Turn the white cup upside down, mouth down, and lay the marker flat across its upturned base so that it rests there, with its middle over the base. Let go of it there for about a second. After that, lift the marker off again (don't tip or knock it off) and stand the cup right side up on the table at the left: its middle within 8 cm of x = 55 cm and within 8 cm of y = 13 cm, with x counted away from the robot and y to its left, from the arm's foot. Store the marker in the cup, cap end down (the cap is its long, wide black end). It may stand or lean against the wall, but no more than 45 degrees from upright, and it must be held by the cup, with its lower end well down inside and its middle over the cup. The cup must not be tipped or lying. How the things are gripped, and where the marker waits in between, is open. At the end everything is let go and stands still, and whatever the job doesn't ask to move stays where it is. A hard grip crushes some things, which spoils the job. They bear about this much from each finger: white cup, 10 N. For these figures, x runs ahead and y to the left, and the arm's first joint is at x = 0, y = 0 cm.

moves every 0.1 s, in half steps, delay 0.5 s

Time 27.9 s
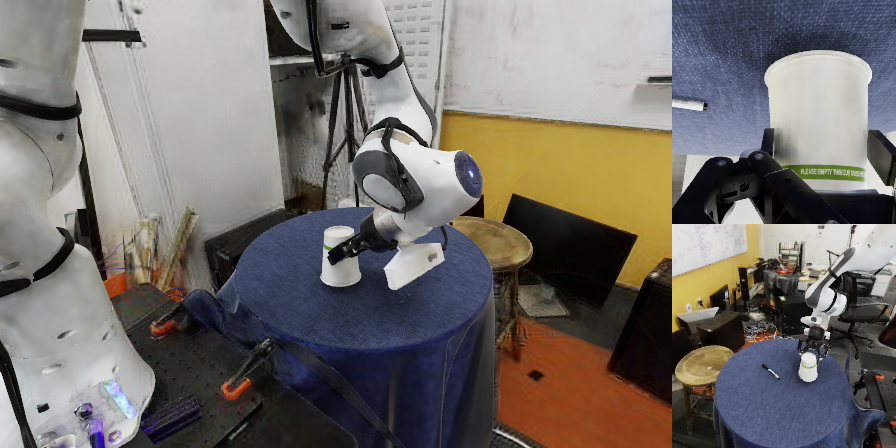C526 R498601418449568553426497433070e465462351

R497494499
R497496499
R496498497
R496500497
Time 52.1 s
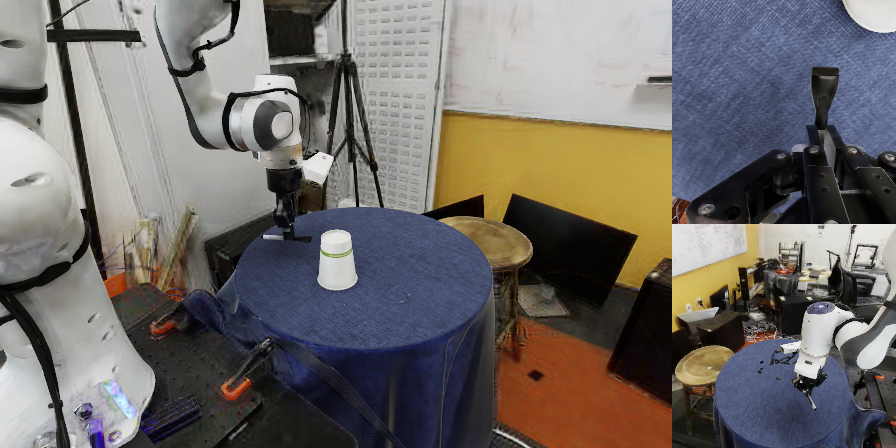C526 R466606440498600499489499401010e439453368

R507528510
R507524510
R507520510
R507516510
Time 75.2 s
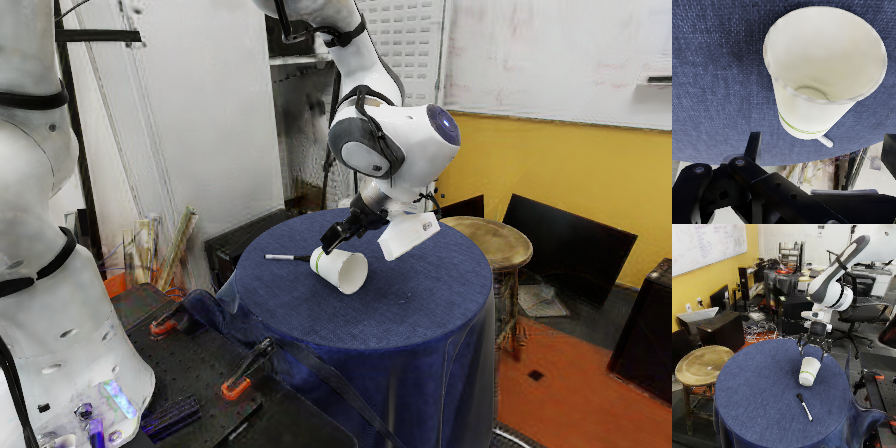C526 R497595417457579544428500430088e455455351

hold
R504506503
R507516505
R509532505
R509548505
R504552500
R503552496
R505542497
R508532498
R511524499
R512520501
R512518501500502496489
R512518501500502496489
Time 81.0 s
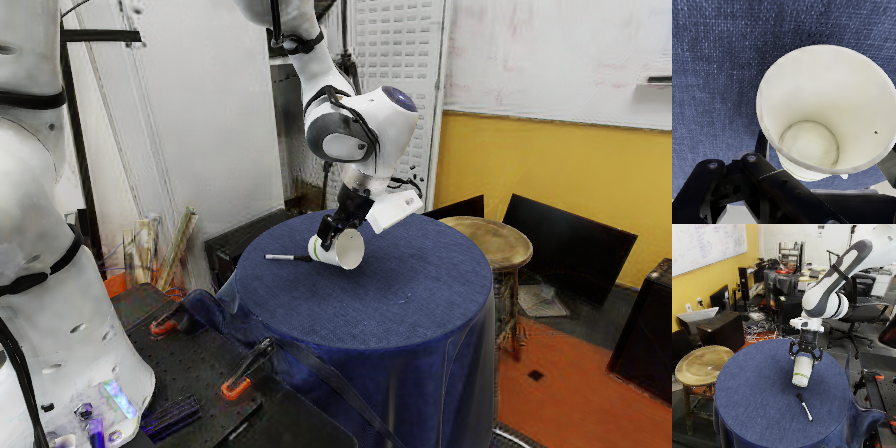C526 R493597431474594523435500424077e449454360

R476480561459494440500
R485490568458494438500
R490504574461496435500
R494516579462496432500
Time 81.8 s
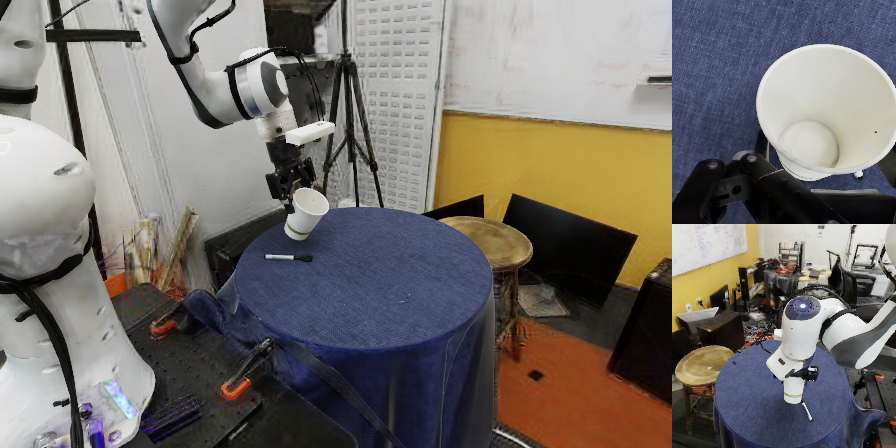C526 R473589453529594483450499413077e432455375

R532484520493504468500
R539472512497506477500
R538464506501506479500
R537460502503506483500
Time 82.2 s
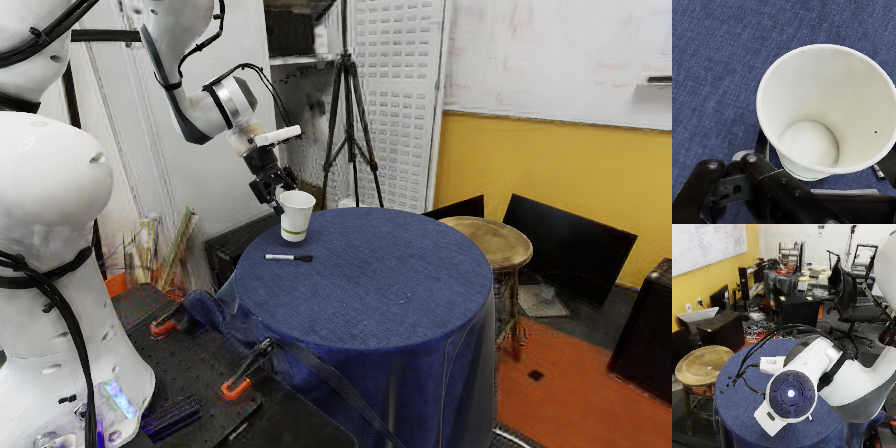C526 R466596462553580471456497410077e428464389

R531462500503506483500
R529464499501506484500
R522468500500506487500
R513476498500504491500
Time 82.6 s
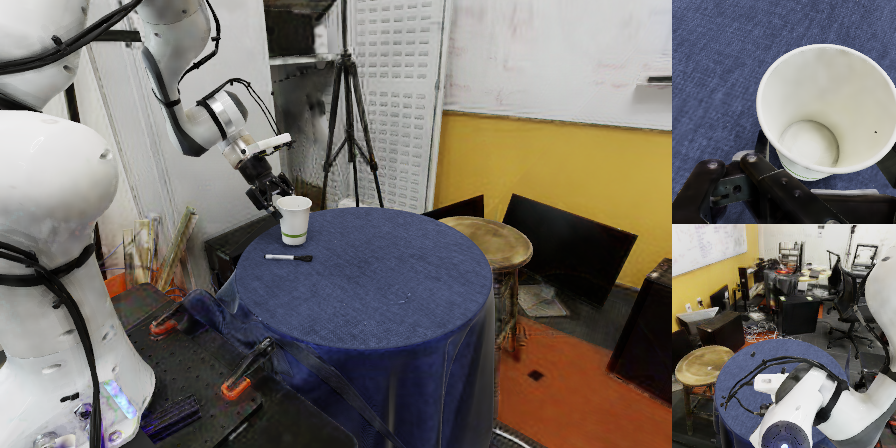C526 R466599465558575469457496410077e426469396

R506486499
R501494497
R500496496
R500498496
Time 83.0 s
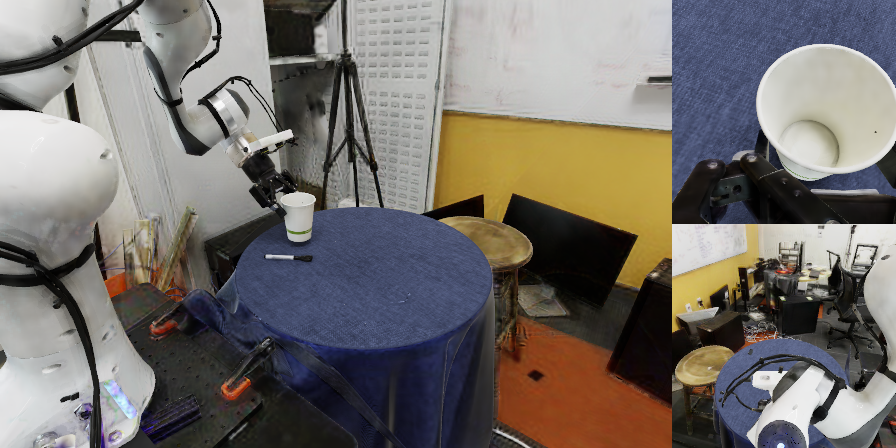C526 R470596465561572468455499411077e425470396

hold
hold
hold
R498500496
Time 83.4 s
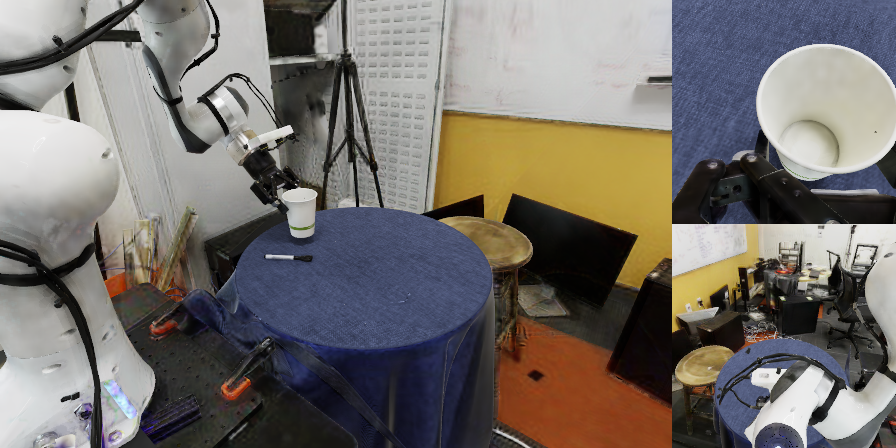C526 R470595465563571467454500411077e425469396

R498502496
R498502496
R498502496
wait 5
R501506506
R503512510
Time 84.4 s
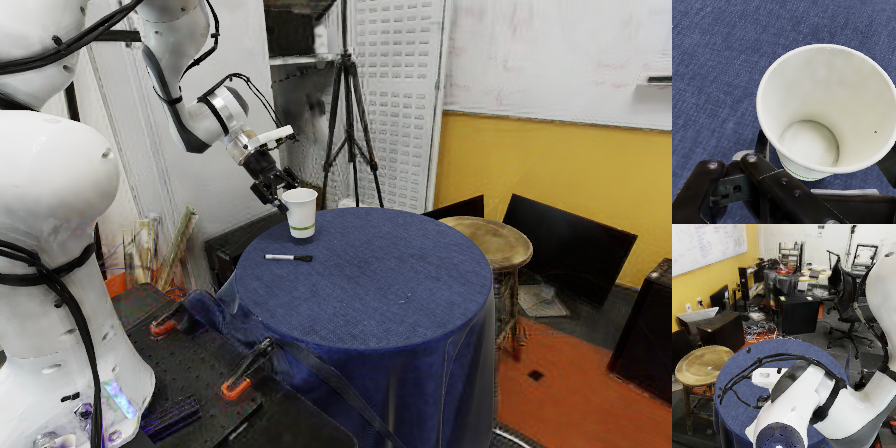C526 R470594465563571467454500411077e425469396

R504524512
R504536512
R503544510
R502548508
R502544508
R503536510
R504528512
R503522514506498499500
R503520514506498499500
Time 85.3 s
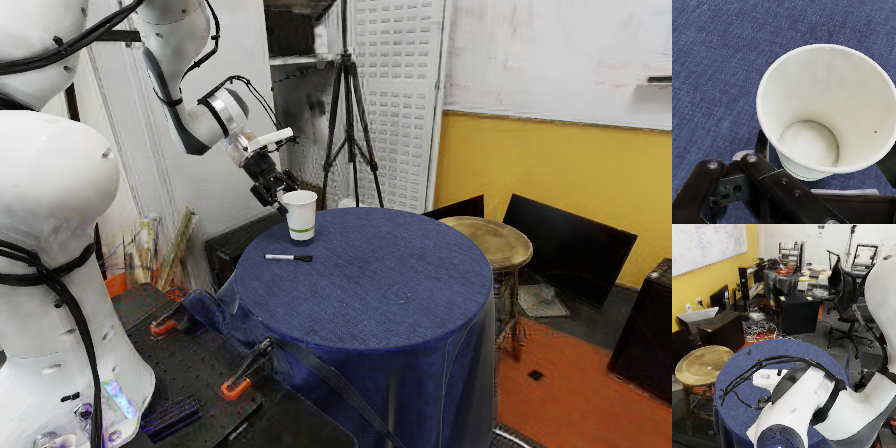C526 R470597464563570466454498411077e425470396

R504520512
R503518510504500500511
R503514505503500501511
R501506506500500500508
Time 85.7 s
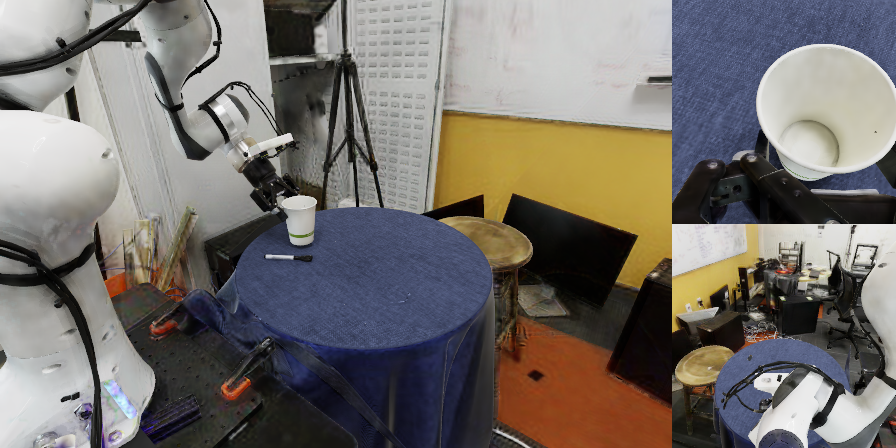C526 R470599463563570466454498411077e425471397

R500500504
R500498504
R501498506
R500498504
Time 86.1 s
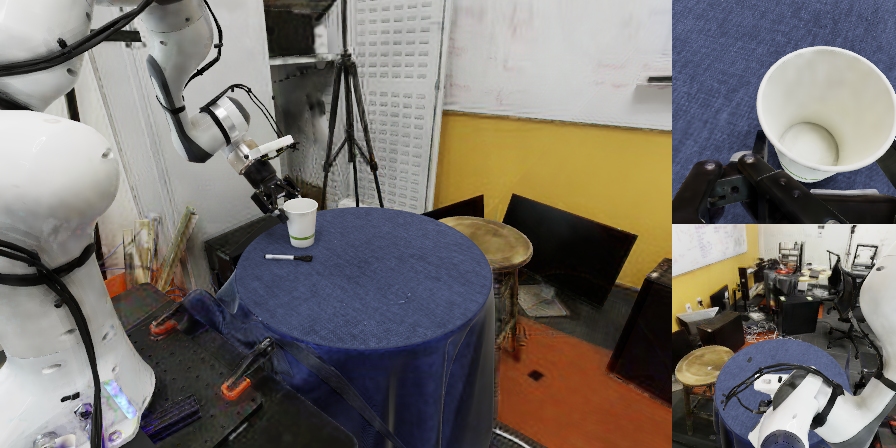C526 R470601464563571468454500411088e425472398

hold
hold
hold
hold
hold
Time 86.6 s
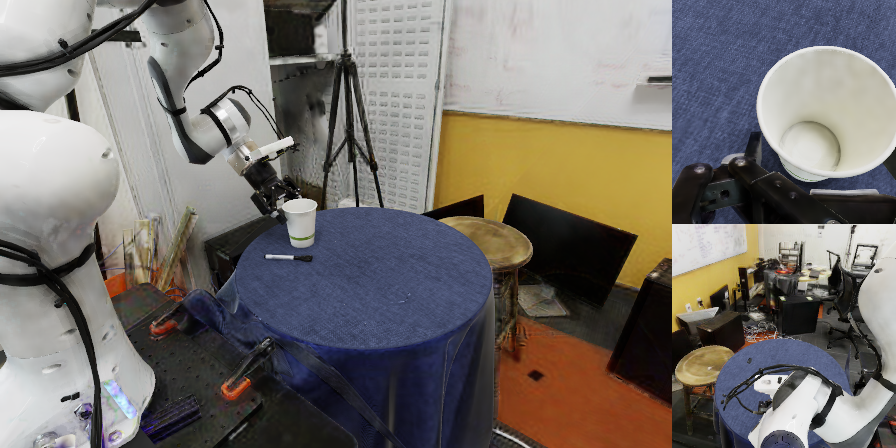C526 R470601465563571468454501411088e425472398

hold
hold
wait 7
R498498501
R496496500
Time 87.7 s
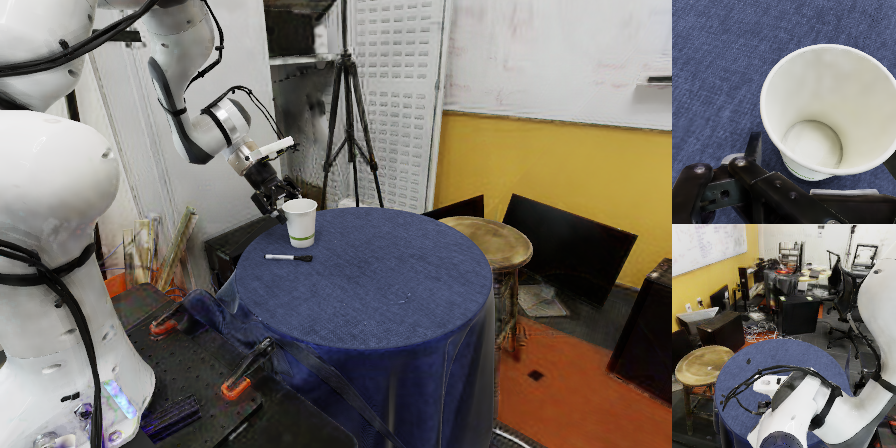C526 R470602465563571468454500411088e425473398

R490490503
R484484504
R474470506
R463458507
R457434494502496504500
R454416483500490504500
R455394453500482504500
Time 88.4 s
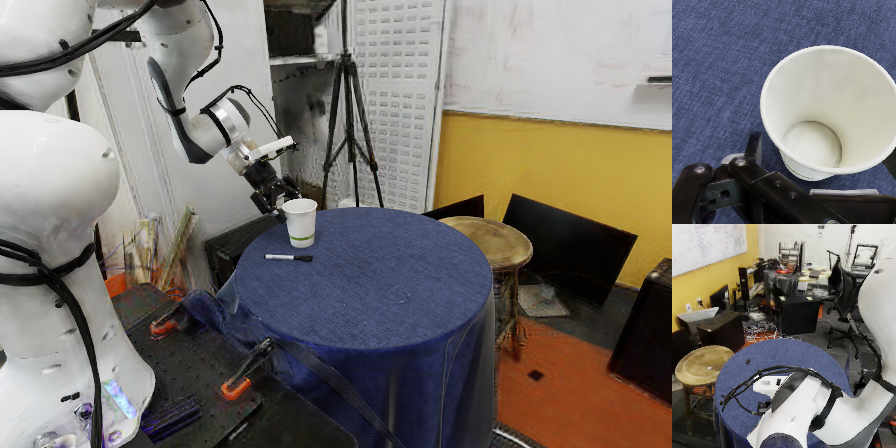C526 R470601465563570468455500411088e425472398

R454380425500476504500
R457388401500470504500
R460402388499466503500
R467456398501466502500
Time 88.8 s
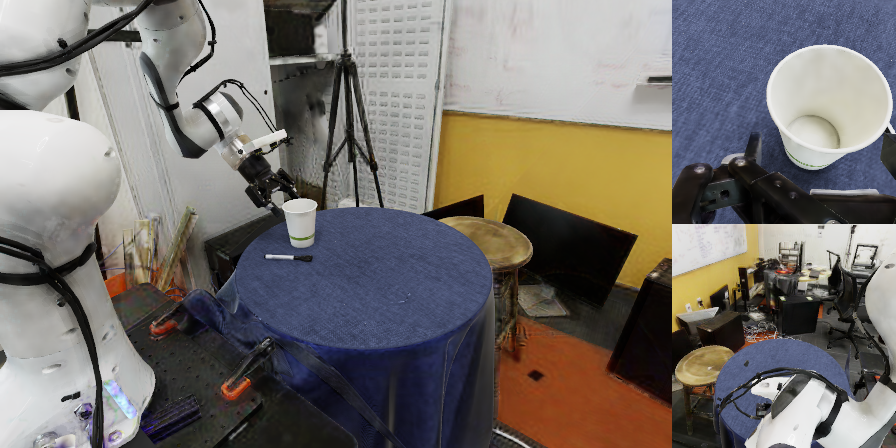C526 R466595468565570470457501410088e423469395

R472508411502466504500
R477574427503470505500
R478618437503476505500
R481630447505482506500
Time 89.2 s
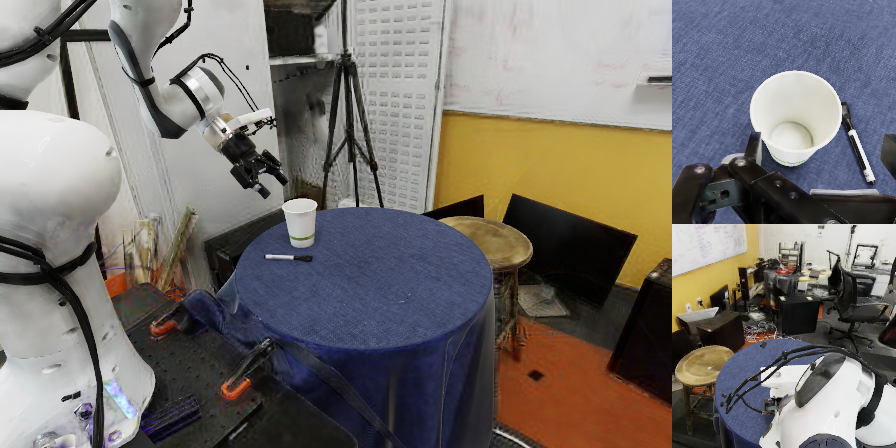C526 R460579460568569476467499405088e420459385

R483630457505488506500
R484602463505492506460
R484576468505496506460
R487546478507498505463
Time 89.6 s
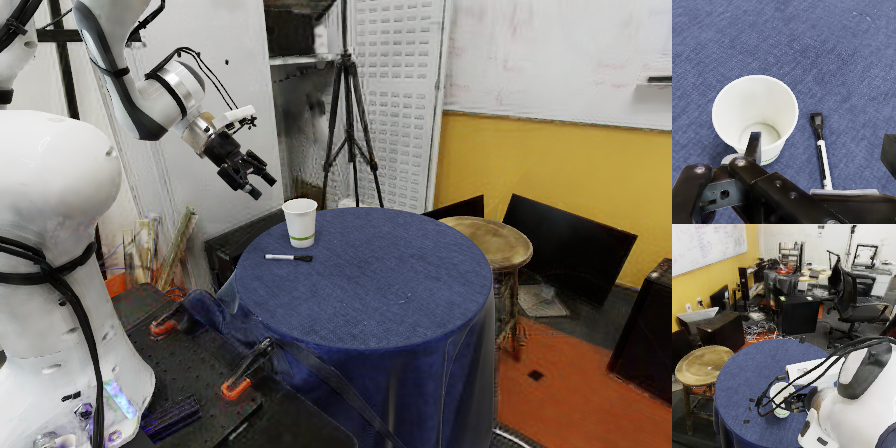C526 R457583450571569486483498402088e418453377

R488526486508498507473
R489514492508500507482
R491510491508500507492
R491510491506500508500
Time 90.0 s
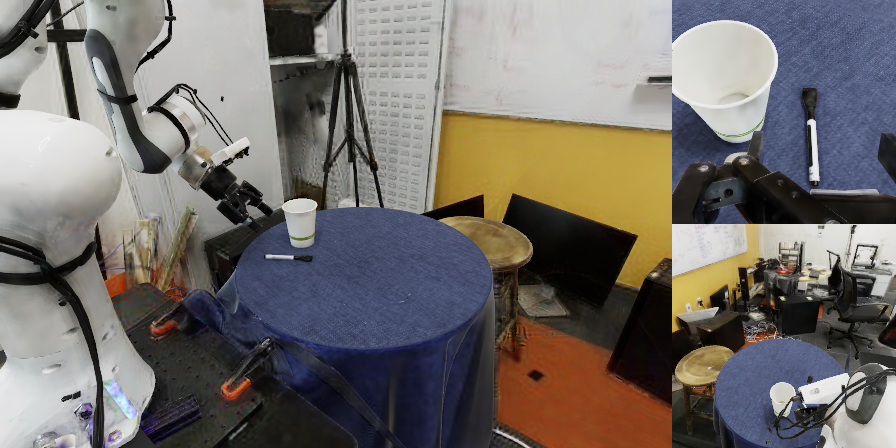C526 R455598445572568489488497401075e419456382

R491510491506500508500
R495508489505500506500
R497502490
R501496493
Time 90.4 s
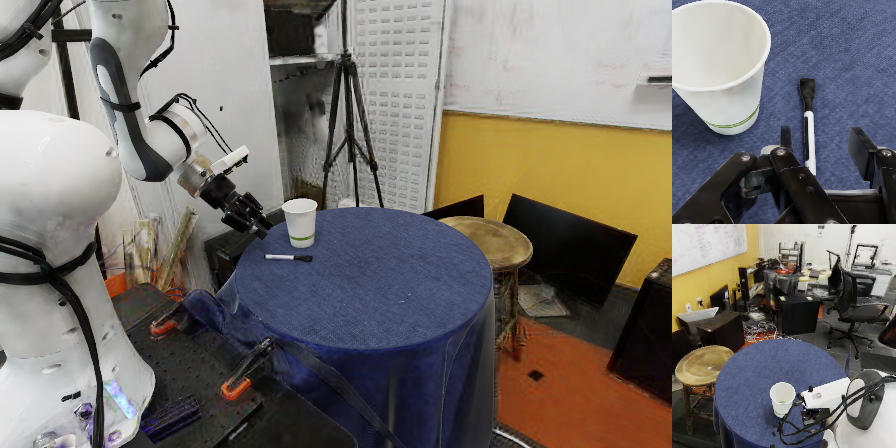C526 R455600444572568490489497401047e419457383

R501494497
R500494500
R500496500
hold
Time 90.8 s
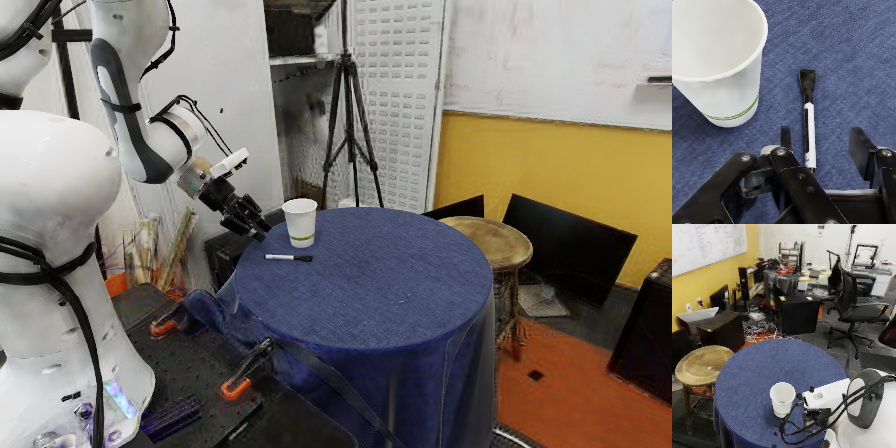C526 R454602443570571492489499401047e419457383

hold
hold
hold
hold
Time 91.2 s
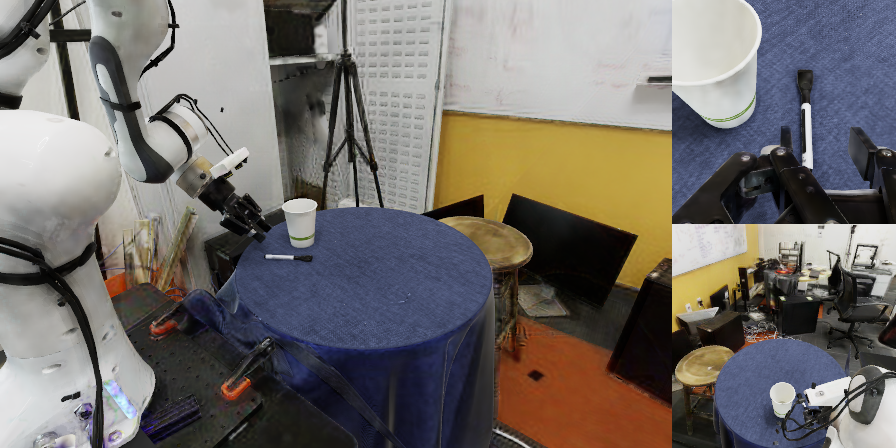C526 R454601443570571492489500401047e420457382

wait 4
R504514507
R508526512
R512550512499498498500
R516570510500498500500
R514578511
R512578510
R506562508
R502546504
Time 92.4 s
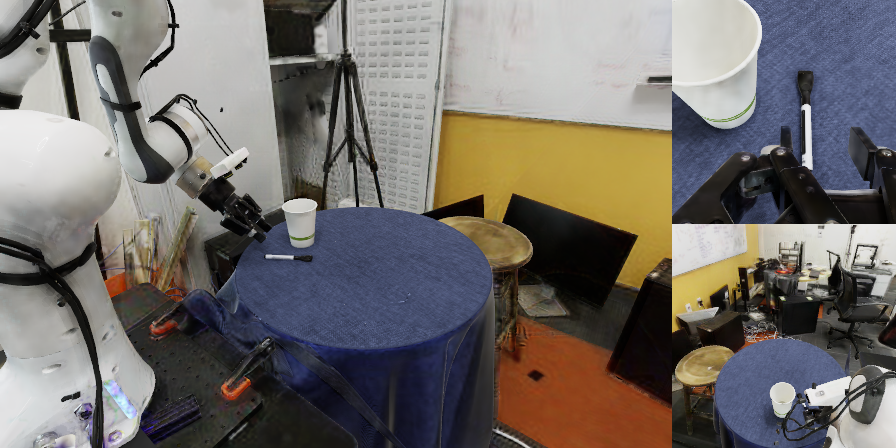C526 R454602443570571493490500400047e420458383

R501530506
R502518508
R504510512
R504508512
